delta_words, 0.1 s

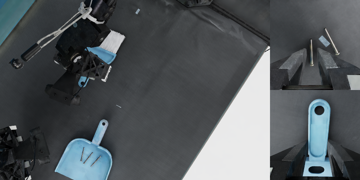R -146 700 145, -1 100 -1, -93 0 36, 24. L -321 698 -103, 2 100 1, 33 0 -94, 13. Camera 713, 0 99 11, 100 0 0

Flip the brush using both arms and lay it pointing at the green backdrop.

R left 2 up 18 near 1 tipnear 1 tipleft 1 close 24 L right 0 open 1
